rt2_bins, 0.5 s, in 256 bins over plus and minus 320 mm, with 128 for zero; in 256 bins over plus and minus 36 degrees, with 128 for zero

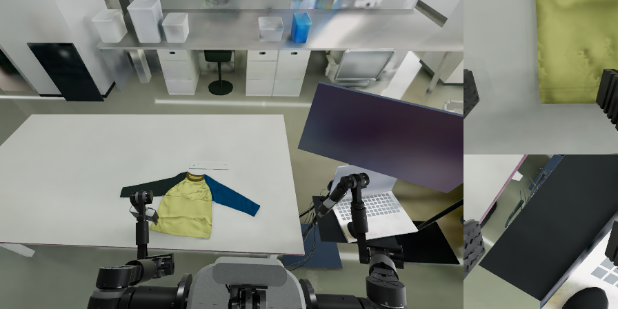R 490 -438 222, 3 0 -100, 64 -77 2, 80. L 469 560 45, 0 0 -100, -20 -98 0, 80. Camera -71 23 1336, 64 4 -77, 4 -100 -1

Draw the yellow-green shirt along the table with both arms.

0 133 134 125 135 124 132 0 128 129 128 128 128 128 0
